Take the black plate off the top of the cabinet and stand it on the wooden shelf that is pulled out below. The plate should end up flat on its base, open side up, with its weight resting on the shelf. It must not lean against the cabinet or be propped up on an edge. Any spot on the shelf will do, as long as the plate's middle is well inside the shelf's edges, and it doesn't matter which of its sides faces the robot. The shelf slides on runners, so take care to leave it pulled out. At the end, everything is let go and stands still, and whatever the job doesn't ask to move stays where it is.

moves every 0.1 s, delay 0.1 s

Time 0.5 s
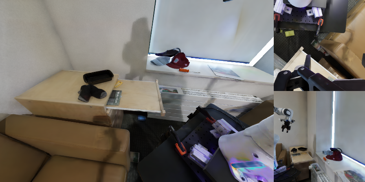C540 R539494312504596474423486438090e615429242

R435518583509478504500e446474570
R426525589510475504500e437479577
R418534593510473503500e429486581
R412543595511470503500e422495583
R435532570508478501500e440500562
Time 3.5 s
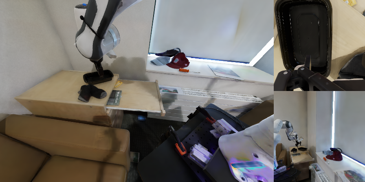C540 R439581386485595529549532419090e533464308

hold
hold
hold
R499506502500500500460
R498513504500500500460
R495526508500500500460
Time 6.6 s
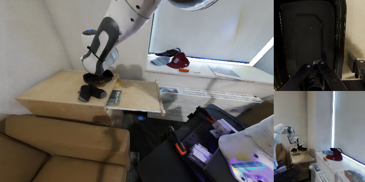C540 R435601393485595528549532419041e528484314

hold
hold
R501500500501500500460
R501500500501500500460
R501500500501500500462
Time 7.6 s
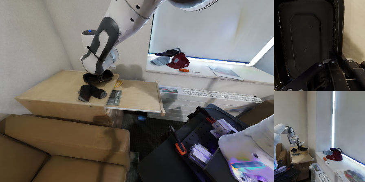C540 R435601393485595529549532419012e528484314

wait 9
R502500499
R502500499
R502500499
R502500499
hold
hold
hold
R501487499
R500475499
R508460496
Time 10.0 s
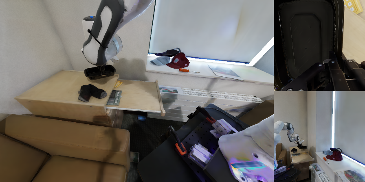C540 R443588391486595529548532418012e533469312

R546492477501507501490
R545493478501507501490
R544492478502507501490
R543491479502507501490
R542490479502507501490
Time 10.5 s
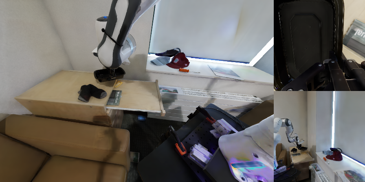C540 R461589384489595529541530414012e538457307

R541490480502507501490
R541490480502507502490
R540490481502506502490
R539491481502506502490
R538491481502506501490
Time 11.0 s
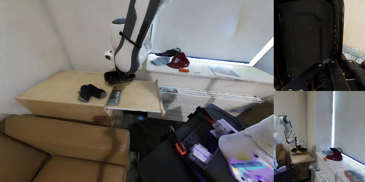C540 R482590377492595530533530410012e542448301

R537491482502506502490
R536491482502506502490
R535491482502506502490
R534492483502505502490
R531499484502505502490
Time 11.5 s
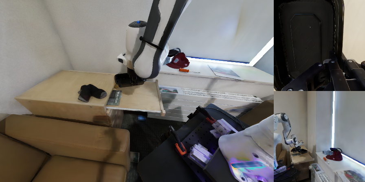C540 R500590370496595530525531408012e546442297

R529505485502505502490
R521507489502504502490
R512516493502502502490
R504523497502501502490
R497522502
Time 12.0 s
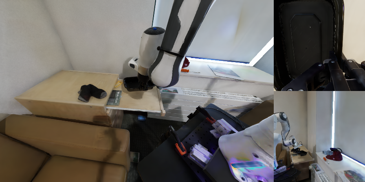C540 R513595363497595530520530407012e545442295

R492525506
R488524509
R485523510
R483520510
R480518511
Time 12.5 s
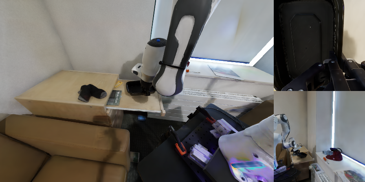C540 R517602362498595531520531407012e541446296

R479517511
R478516511502500503490
R479515511501500503490
R479515511
R479515512
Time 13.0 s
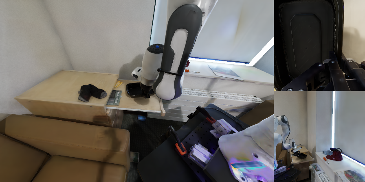C540 R517606361498595531520531407012e538450297

R479512512501500503490
R480510512502500503490
R480508511501500503490
R480506510501500503490
R480505510
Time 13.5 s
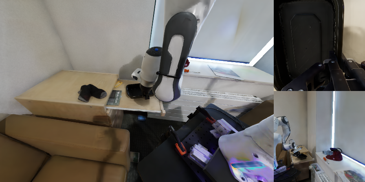C540 R516608362498595531520531407012e536452298

R480505510501500503490
R482505510
R488504508
R493503505
R498501502
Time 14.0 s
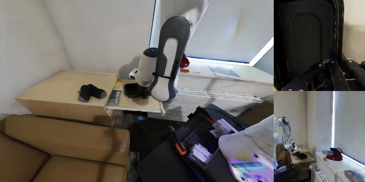C540 R512609364496595532519532407012e535454299

hold
R501500497
R501500497
R501500497
R501500497
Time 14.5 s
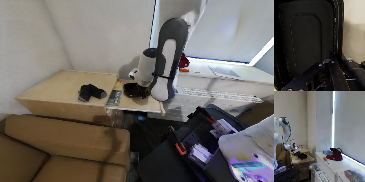C540 R511610365495594532519533407012e535455300

R501500497
R501500497
R501500497
R501500498
R502500498500500499529
R502500498500500499529
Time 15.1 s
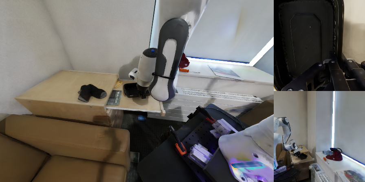C540 R511610365495595532519533407012e535455300

R502500498500501499529
R501498500500501500520
R501497502501501500511
R500497502
R500497502
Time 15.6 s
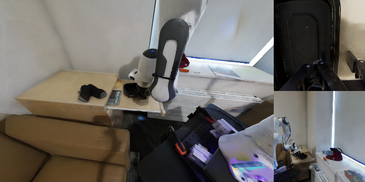C540 R511610364495595532519532407041e535455300

R500497502
R501497502
R501497502
R501498501
hold
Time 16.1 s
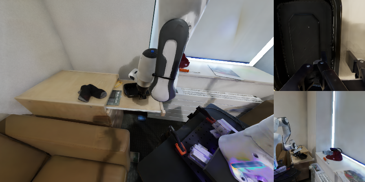C540 R511610364495594533519533407041e534455299

hold
R501487495
R502475492
R502455485499500500540
R503439478499500500540
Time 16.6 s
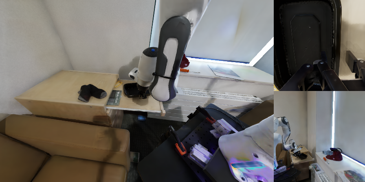C540 R512607364496594533519534408042e536452297

R503436476498500500540
R504440474498499500538
R505459479498499500528
R505477486498498500519
R505490492498498500511
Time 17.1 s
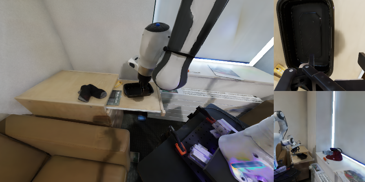C540 R511588357496594533517533407088e547438286

R504496498
R503497502
R501497503
R500497503
R500497502
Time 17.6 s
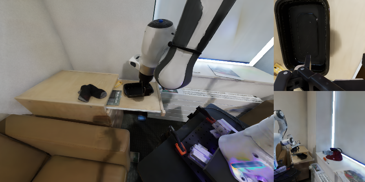C540 R513588356496595532519533407090e549436285

R500498502
hold
hold
R499501499
R498502498
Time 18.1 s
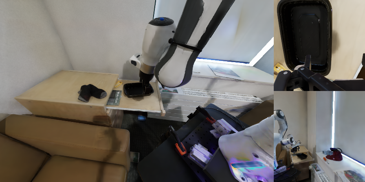C540 R513587357496595532519533407090e550436286

R498501498
hold
hold
hold
hold
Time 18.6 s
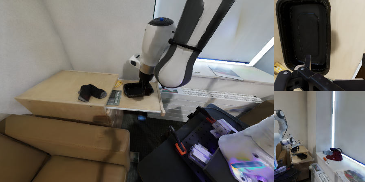C540 R513587357495595532519532407090e550436286

hold
hold
hold
hold
hold
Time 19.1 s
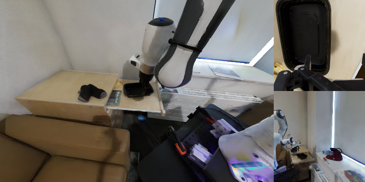C540 R513587357495595532519532407090e550436286

hold
hold
hold
hold
hold
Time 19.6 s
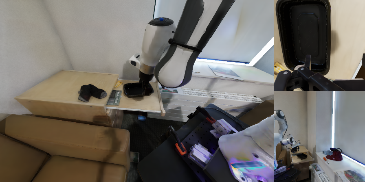C540 R513587357495595532519532407090e550436286

done
